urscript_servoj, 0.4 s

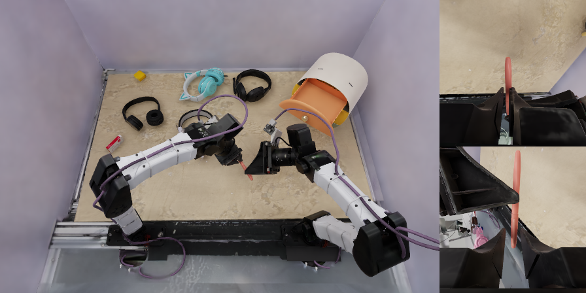R joints 21 62 40 -24 -47 30, 183 -88 164, 17 85 -50, 28 -53 -80, 25. L joints -54 96 83 -47 -4 -84, 227 -49 160, 33 -34 -88, 44 -77 46, 9. Camera -150 6 984, 46 1 -89, 0 -100 -1
servoj([0.3655, 1.0887, 0.6951, -0.4186, -0.8242, 0.5165]) # right
rq_move(184) # right
servoj([-0.9423, 1.6827, 1.4409, -0.8238, -0.0776, -1.4699]) # left
rq_move(231) # left

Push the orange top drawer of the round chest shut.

servoj([0.2640, 1.0560, 0.7428, -0.5931, -0.8810, 0.3999]) # right
rq_move(181) # right
rq_move(255) # left
